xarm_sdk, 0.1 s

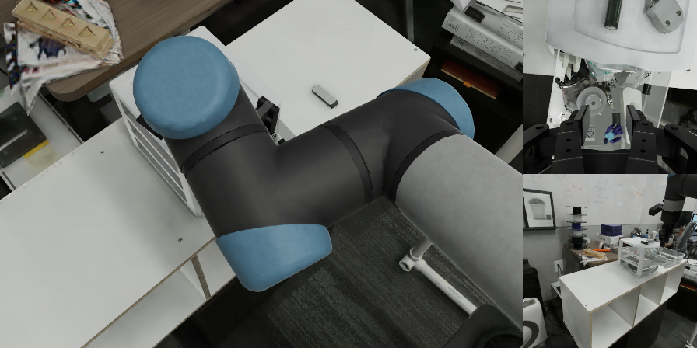R 558 -48 215, 13 -29 -95, 14 -94 31, 35. Camera 316 141 785, 34 -30 -89, -65 -76 1
arm.set_servo_cartesian([557.9, -48.0, 214.8, 161.8, -4.7, 10.1])
arm.set_gripper_position(347)

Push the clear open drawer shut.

arm.set_servo_cartesian([535.5, -48.6, 212.7, 156.4, -5.7, 13.2])
arm.set_gripper_position(349)
